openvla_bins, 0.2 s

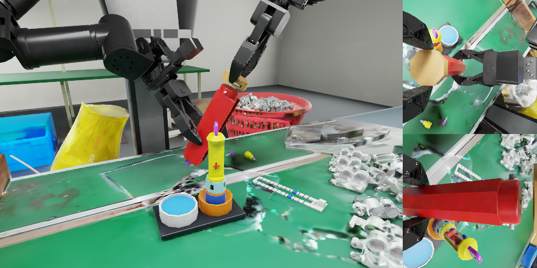R 5 13 622, 55 83 -2, -40 24 -88, 47. L 79 -123 554, -44 79 42, 40 -25 88, 58. Camera 366, -2 -94 -34

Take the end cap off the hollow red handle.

128 128 128 128 128 128 86 148 117 130 135 115 116 116
